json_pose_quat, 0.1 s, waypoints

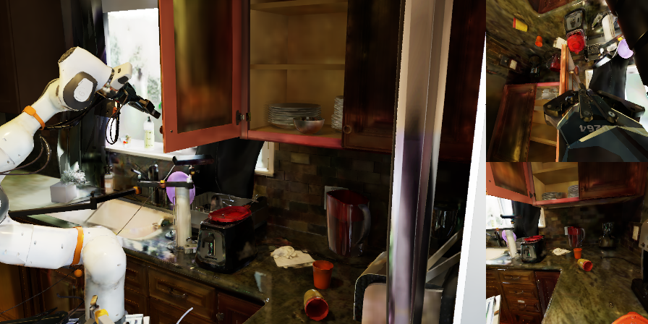R 154 293 634, 71 41 -57, -51 86 -1, 0. Camera 224 -1252 810, 14 97 -22, 99 -14 0
{"arm": {"position": [0.154, 0.293, 0.634], "rotation": [0.446, -0.236, 0.855, 0.117], "gripper": 0.000}}

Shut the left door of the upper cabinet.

{"arm": {"position": [0.162, 0.298, 0.636], "rotation": [0.446, -0.235, 0.855, 0.121]}}
